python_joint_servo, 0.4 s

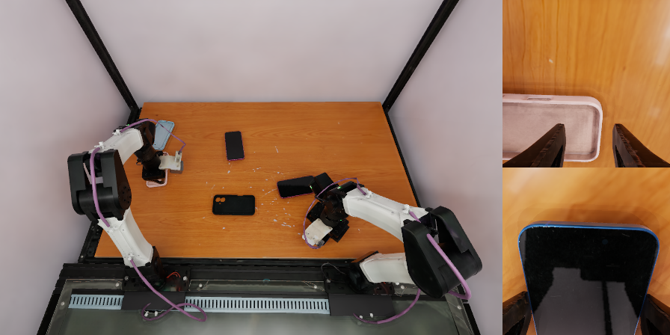R joints 26 78 35 -47 0 -111, 165 -223 17, -1 0 -100, 68 73 -1, 71. L joints 7 109 76 -57 0 88, 338 352 49, -1 0 -100, -99 -17 1, 31. Camera -115 2 857, 52 2 -85, 1 -100 -2
right.servo_j([0.461, 1.370, 0.608, -0.814, 0.009, -1.929])
right.gripper.move(0.071)
left.servo_j([0.121, 1.904, 1.324, -1.003, -0.006, 1.535])
left.gripper.move(0.031)

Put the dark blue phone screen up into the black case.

right.servo_j([0.470, 1.322, 0.683, -0.940, 0.010, -1.913])
right.gripper.move(0.060)
left.gripper.move(0.030)
